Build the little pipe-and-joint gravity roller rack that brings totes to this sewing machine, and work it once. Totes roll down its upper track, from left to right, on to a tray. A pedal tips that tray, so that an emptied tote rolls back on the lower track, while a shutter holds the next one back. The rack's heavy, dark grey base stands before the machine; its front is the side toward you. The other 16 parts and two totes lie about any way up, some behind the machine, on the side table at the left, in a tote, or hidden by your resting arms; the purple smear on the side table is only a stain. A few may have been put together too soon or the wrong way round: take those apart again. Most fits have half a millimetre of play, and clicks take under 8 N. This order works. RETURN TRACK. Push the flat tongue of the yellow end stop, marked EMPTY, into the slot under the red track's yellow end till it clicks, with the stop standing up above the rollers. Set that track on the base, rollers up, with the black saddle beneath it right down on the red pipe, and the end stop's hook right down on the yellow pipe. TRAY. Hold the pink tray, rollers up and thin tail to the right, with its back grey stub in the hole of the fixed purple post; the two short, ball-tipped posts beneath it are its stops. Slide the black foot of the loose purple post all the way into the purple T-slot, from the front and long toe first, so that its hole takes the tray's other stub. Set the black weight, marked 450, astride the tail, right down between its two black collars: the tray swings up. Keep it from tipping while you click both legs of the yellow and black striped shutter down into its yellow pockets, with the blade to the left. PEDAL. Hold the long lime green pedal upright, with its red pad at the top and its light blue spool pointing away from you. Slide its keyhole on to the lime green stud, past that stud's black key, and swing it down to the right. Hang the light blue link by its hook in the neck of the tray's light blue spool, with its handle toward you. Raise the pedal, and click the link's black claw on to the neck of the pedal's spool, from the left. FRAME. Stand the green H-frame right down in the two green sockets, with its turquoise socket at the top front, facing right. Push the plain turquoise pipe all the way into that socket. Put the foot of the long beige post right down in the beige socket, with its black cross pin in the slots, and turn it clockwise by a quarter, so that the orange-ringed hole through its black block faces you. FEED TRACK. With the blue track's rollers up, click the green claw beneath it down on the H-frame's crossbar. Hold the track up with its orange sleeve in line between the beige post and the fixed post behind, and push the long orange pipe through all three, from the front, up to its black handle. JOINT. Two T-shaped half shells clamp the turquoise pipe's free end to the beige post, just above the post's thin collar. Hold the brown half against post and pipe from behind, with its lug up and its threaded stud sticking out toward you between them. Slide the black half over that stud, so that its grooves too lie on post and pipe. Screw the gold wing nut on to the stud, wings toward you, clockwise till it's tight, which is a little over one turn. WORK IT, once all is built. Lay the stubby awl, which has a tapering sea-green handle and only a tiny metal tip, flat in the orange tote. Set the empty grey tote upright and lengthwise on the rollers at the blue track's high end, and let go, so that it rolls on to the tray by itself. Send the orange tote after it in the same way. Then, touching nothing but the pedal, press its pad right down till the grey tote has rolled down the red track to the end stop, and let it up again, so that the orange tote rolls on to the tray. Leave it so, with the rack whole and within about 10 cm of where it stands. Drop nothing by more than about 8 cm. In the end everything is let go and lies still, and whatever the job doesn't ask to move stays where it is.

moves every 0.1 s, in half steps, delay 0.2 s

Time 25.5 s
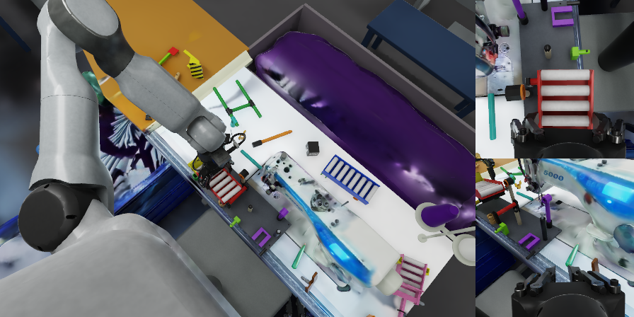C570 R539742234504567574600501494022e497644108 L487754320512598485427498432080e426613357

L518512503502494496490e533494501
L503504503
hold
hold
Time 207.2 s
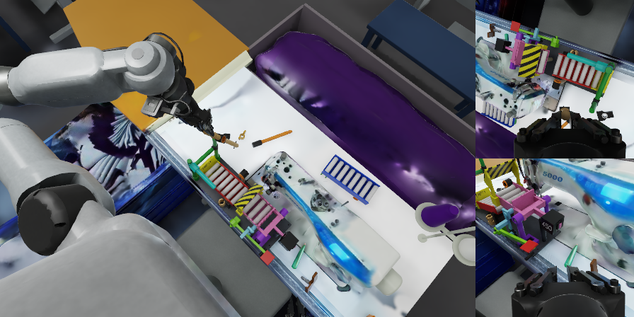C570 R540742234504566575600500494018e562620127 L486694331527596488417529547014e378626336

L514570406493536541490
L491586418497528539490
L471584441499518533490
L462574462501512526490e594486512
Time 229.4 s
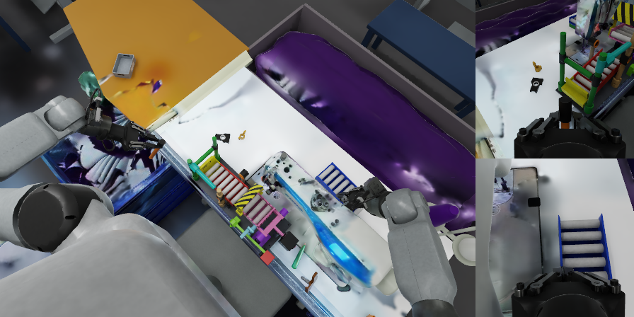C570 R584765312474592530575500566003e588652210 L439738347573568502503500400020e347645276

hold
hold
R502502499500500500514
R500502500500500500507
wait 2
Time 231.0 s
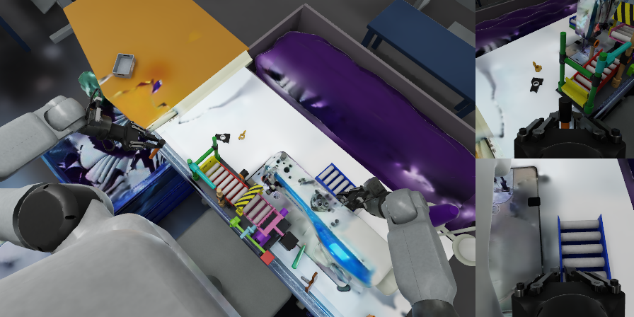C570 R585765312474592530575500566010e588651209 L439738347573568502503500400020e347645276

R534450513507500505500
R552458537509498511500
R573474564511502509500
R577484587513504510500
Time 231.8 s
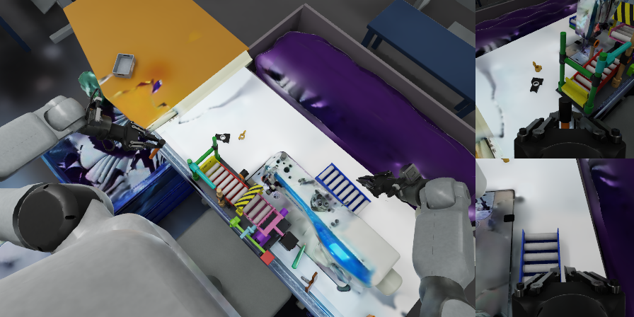C570 R600754324466586538575500566010e585651221 L439738347573568502503500400020e347645276

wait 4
R494512505
R489526512
R485534516
R483536517
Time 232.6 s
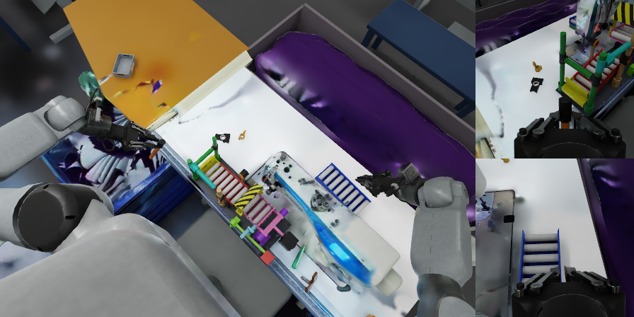C570 R599756325466586538575500566010e584653223 L439738347573568502503500400020e347645276

R485534516
R486532515
R491526511
R491520508
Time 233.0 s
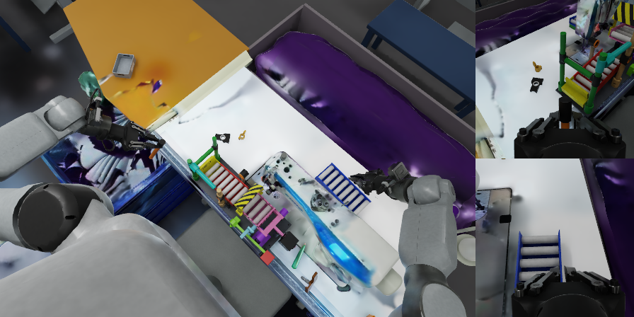C570 R596763328466586538575501566010e581656227 L439738347573568502503500400020e347645276

R495514504
R497508503
R501504502
hold
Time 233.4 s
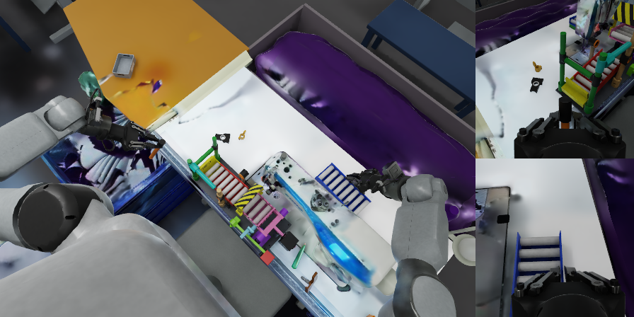C570 R595765329466586538575501566010e579658230 L439738347573568502503500400020e347645276

hold
hold
R502502499500500500489
R502502499500500500489
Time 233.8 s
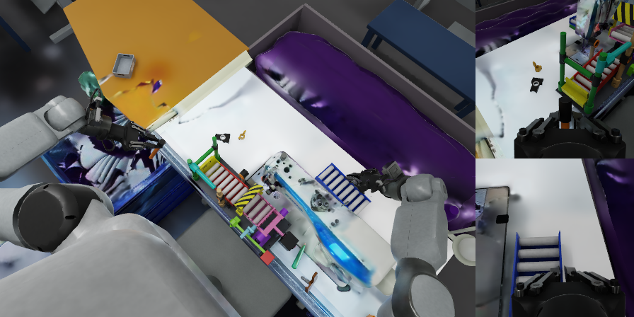C570 R595765330466586538575501566010e579658230 L439738347573568502503500400020e347645276

hold
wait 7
R499484498
R499466498
R491426508504498502497
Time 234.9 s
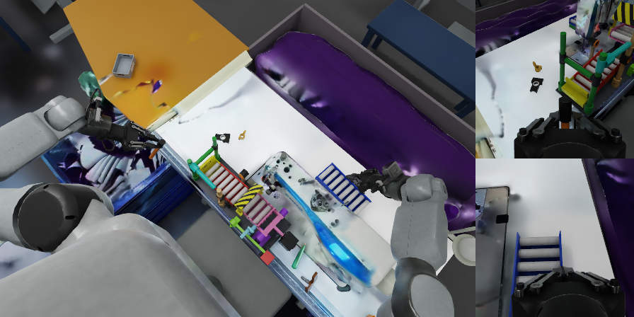C570 R594765329466586537575501566003e580656228 L439738347573568502503500400020e347645276

R487392519507496502497
R474372531511494504497
R463364534514494504497
R455364533514494507497
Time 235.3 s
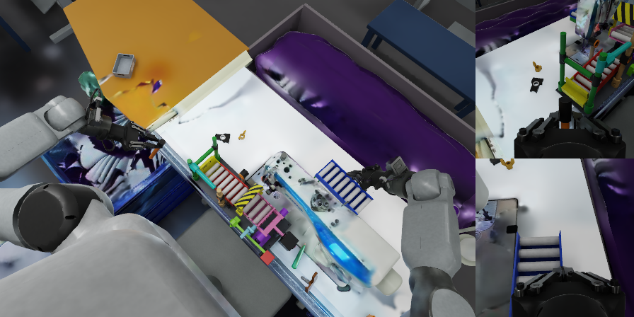C570 R591749331464585539574501568003e585650223 L439738347573568502503500400020e347645276

R456364532515494508497
R455366533516496510497
R452368533515498511497
R445370534513498512497e510456487
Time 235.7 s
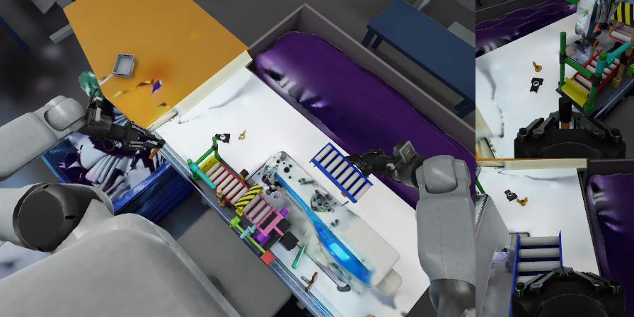C570 R581725336457579544572499570003e589642217 L439738347573568502503500400020e347645276

R441372535515498514497e508458491
R432382534512498514497
R424388534511498516497
R407396532511498516497
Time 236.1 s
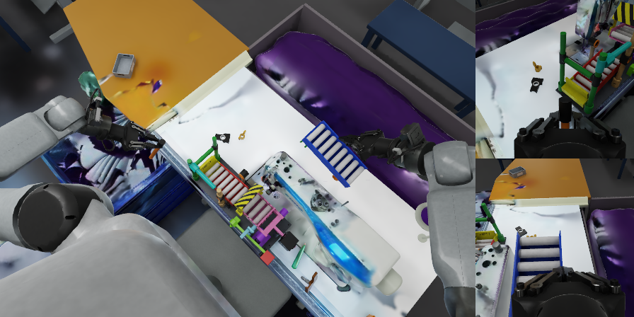C570 R569702342450571550572502570003e590636215 L439738347573568502503500400020e347645276

R397408530510500518497
R383422524509498516497
R378434517507496515497
R367446508506494513497e498488510
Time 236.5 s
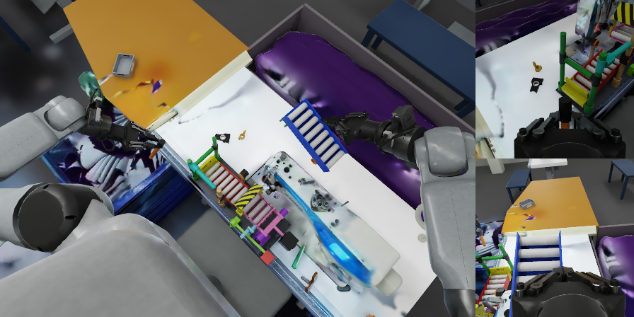C570 R550686348442561554572507569003e590634215 L439738347573568502503500400020e347645276

R365452502505494512497e499482511
R367466490502494506497
R365474484503494503497
R364498474503494500497e496486517
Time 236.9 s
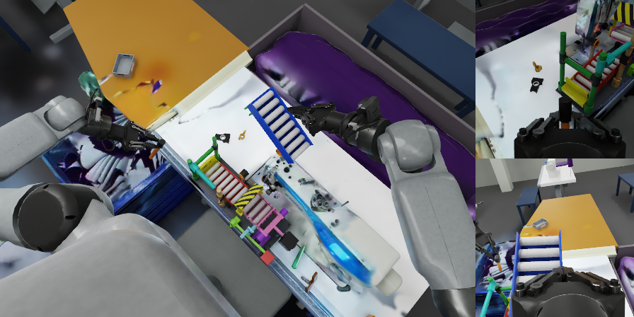C570 R525678349437555555570511570003e590633217 L439738347573568502503500400020e347645276

R366520467500494497497e495478522
R390558460497494490497
R404576461495494485497
R429590463493496485497e489490533
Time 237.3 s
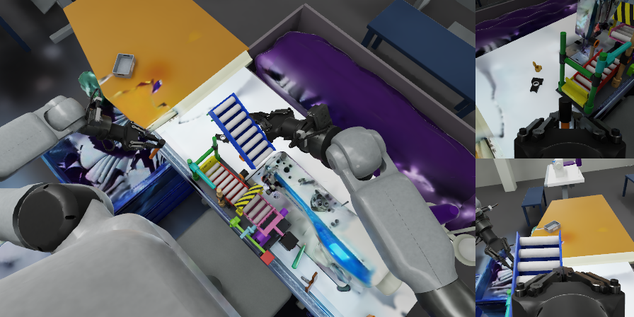C570 R501683344438557554570509571003e589632221 L439738347573568502503500400020e347645276

R443590467494496487497e487478537
R468578475497498484497
R475564480497498487497
R480546486497498490497e488478529
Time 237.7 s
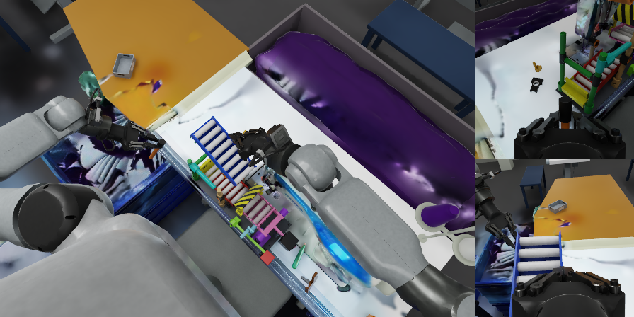C570 R491705338446567550570503571003e586631228 L439738347573568502503500400020e347645276

R487536490498498491497e488466529
R492530494499498490497
R492530494499498493497
R490514495
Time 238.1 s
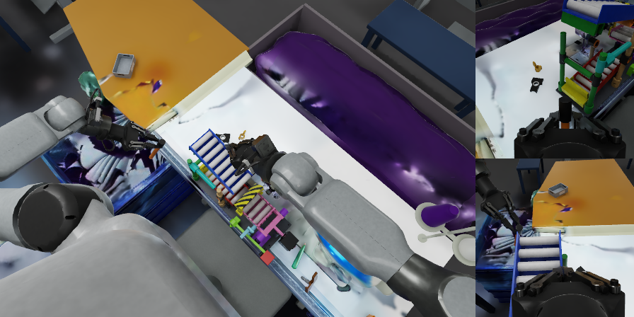C570 R490714336450572549570500571003e584629232 L439738347573568502503500400020e347645276

R493502498e495484510
R497494503e497482508
R498492504
R498490504
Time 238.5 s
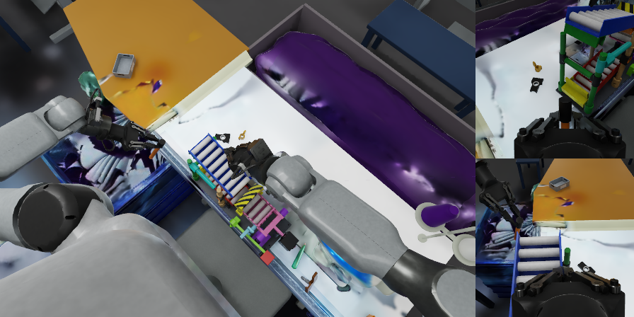C570 R489716335450572548570500572003e584629233 L439738347573568502503500400020e347645276

R498492504
R498494504
R497494503
R498496501
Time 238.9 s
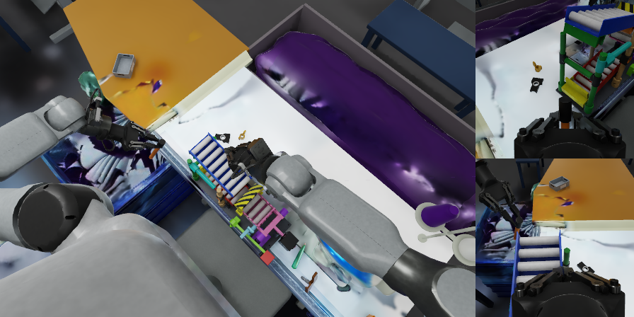C570 R489715335450572548569500572003e584628234 L439738347573568502503500400020e347645276

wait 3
R500504500
R500510500498500501497
R500514500496500501497
R502518499494500502497e493486514
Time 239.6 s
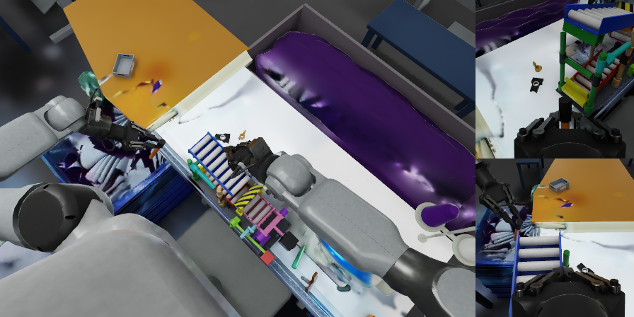C570 R488715336450572548569500572003e583627234 L439738347573568502503500400020e347645276

R502516499e493484514
R504516499497500500497
R502514499
R500516500
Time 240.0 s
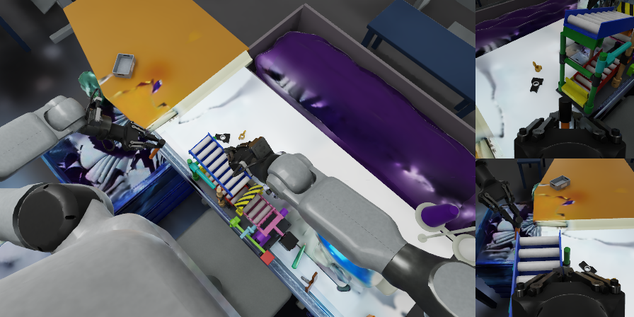C570 R489717336449572547569503572003e583626236 L439738347573568502503500400020e347645276

R500518497497500503497
R500518497
R502518499e497498508
R500516497e495498510
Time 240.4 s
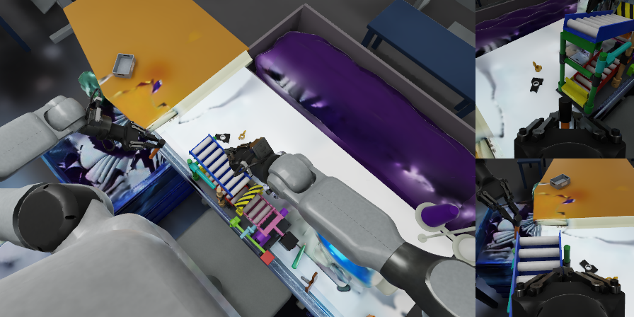C570 R489720336448572546570504572003e582627236 L439738347573568502503500400020e347645276

R502516499497500500497
R503516500
R500516500497500503497
R497516497
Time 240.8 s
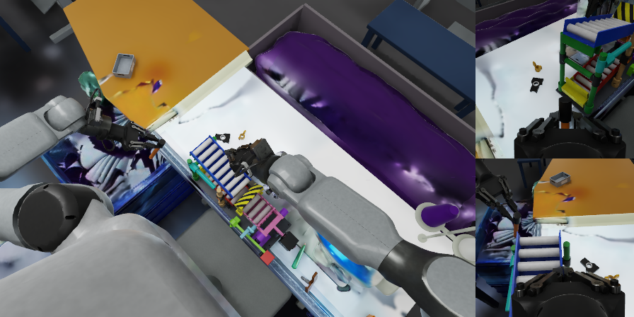C570 R489723336448572545570506572003e582628237 L439738347573568502503500400020e347645276

R502516499
R500518497
R500518497496500501497
R500518497
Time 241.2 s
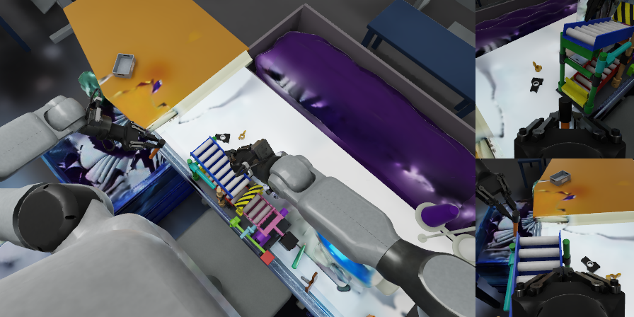C570 R489725337447572545570506572003e581629238 L439738347573568502503500400020e347645276

R502516499
R500516497
R497516497
R497516497e500520497
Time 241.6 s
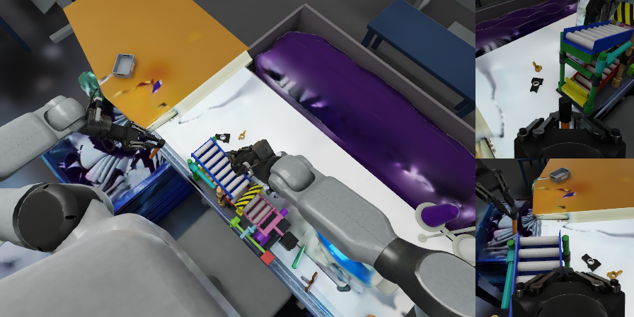C570 R489727337447572544570508571003e581631238 L439738347573568502503500400020e347645276

R500512497e502520496
R501506502
R505504503
R505506503
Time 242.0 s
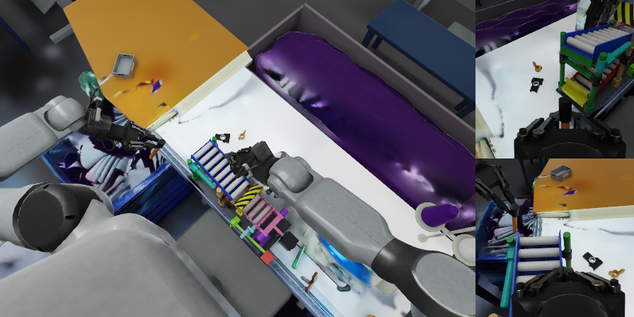C570 R489729336447572544569508572003e581633238 L439738347573568502503500400020e347645276

R501510502
R500514500502500499497
R502512499
R502512496502500496497
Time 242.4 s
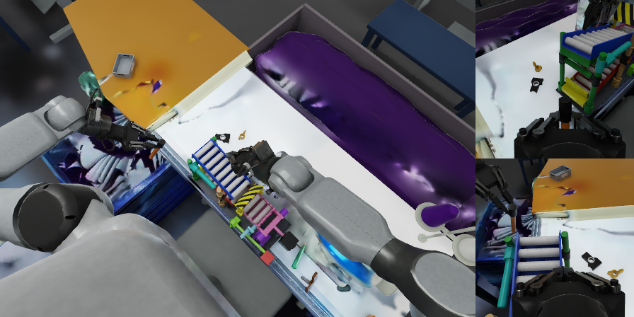C570 R489730337446572544569508572003e581633238 L439738347573568502503500400020e347645276

R499512496505500493497
R499514496506500495497e502518493
R499514496505500496497e502520493
R500514494505502496497
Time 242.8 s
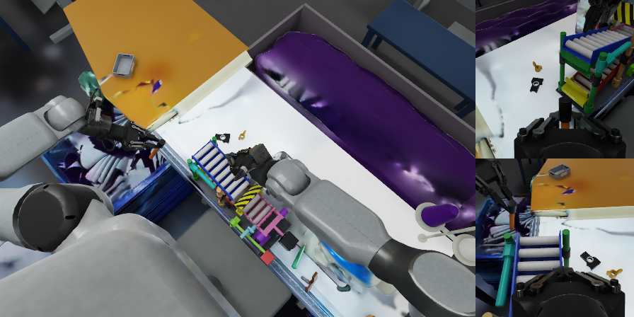C570 R489732336449572547569502572003e581635238 L439738347573568502503500400020e347645276

R499510496
R499508496
R500506497
R502504499
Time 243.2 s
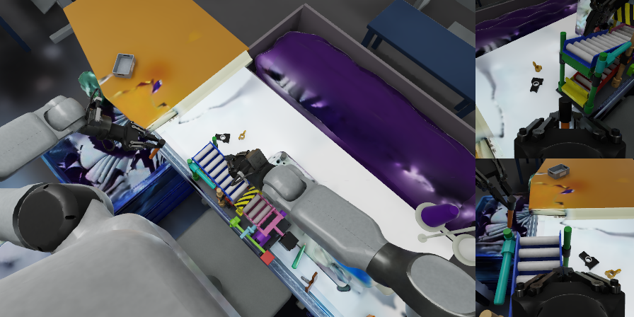C570 R488733336450572548570500572003e581637237 L439738347573568502503500400020e347645276

R502504499
R500504497
hold
hold
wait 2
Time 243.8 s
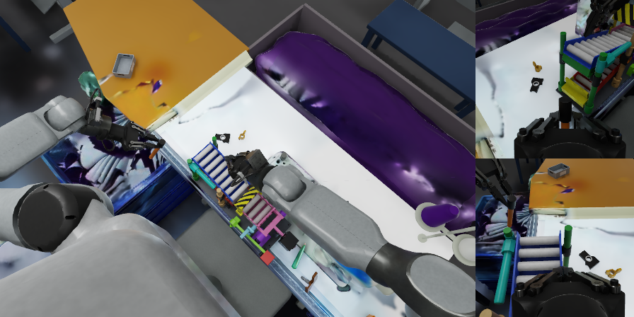C570 R488734336450572548570500572003e581637237 L439738347573568502503500400020e347645274

L508494482521514506490
L516486463542526512490
L530480443549528508490
L536484438552526505490
L533502425551526501490
L529514417549526495490
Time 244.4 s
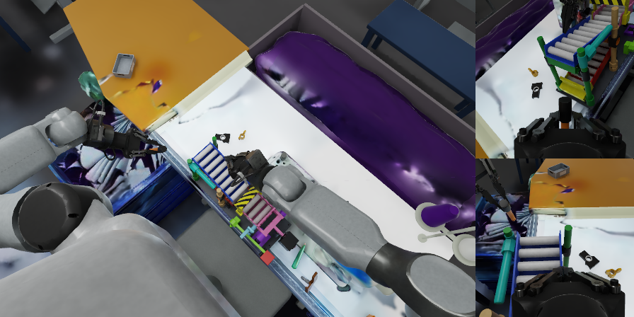C570 R488734336450572548570500572003e581637237 L442737338569571517481540410020e348642260

L517528409546528492490
L510532404545530488490
L505528401541530483490
L501524402537532482490
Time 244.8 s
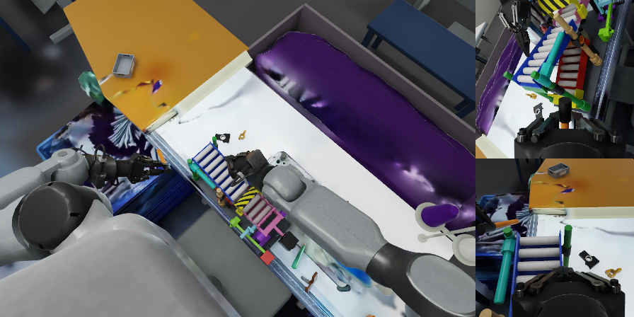C570 R488734336450572548570500572003e581637237 L445740323576560524467568434020e351642244

L500510408532536476490e502498493
L501502412528538474490e480490541
L500502408525544474490
L502504414519544470490
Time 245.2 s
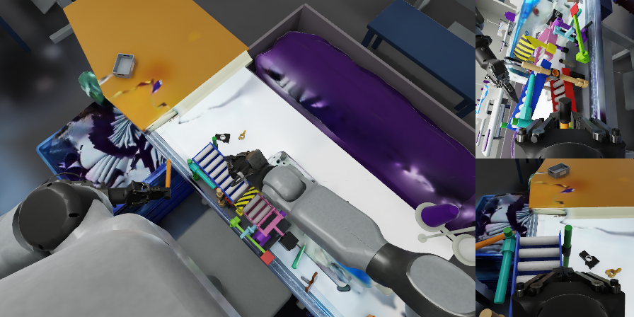C570 R488734336450572548570500572003e581637237 L447741305591539515467588466020e354645239

L508512430517544470490e473530623
L514518433514544470490e480540643
L521530432511548470490
L527538440509548471490
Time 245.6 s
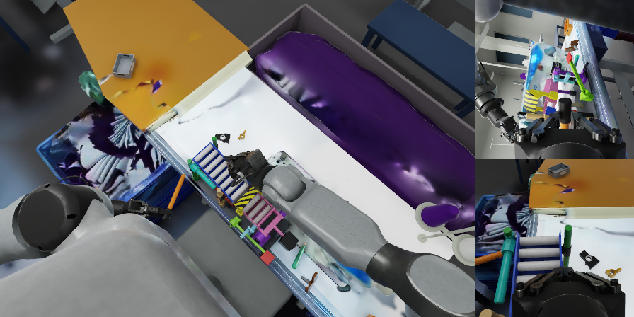C570 R488734336450572548570500572003e581637237 L450741289598516487482598488019e351651257

L543538461510548475490e539590614
L556534470510546478490e549584613
L537518484507526486490
L512508495502506496490
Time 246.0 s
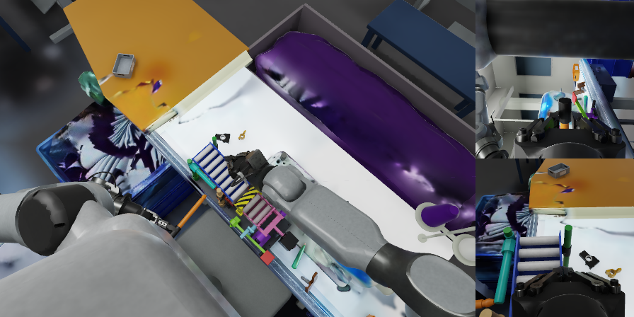C570 R488734336450572548570500572003e581637237 L459747278589500454499600499019e354665277

L498506494
L500500497
hold
hold
